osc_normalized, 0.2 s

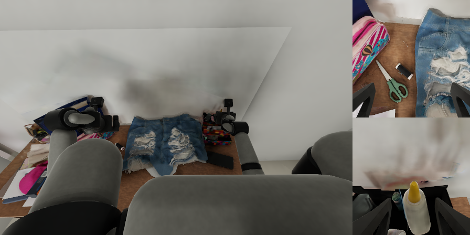R 606 -213 131, 86 -1 -51, -2 -100 -2, 51. L 433 375 236, 58 8 -81, 13 -99 -1, 89. Base. Camera 62 60 674, 69 0 -72, 0 -100 -1

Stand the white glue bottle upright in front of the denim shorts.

[0.034, -0.005, -0.019, -0.013, 0.003, 0.000, -0.15, 0.000, 0.000, 0.000, 0.000, 0.000, 0.000, -0.97, 0.000, 0.000, 0.000]
